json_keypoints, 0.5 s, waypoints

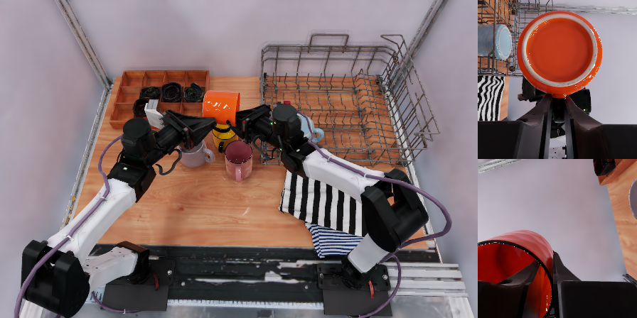R 365 55 267, 66 73 -15, -25 3 -97, 8. L 315 94 310, 75 -66 -6, 5 -3 100, 13. Camera -166 -1 948, 50 3 -86, 2 -100 -2
{"right": {"points": [285.4, -32.9, 285.0, 368.3, 54.8, 280.5, 361.2, 55.6, 253.2]}, "left": {"points": [225.1, 173.2, 318.0, 315.7, 93.3, 327.1, 313.9, 94.4, 293.8]}}

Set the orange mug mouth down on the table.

{"right": {"points": [284.6, -32.9, 286.8, 365.7, 55.9, 279.7, 360.7, 56.6, 260.4]}, "left": {"points": [224.3, 173.6, 322.8, 313.9, 93.1, 324.9, 313.1, 94.2, 304.9]}}
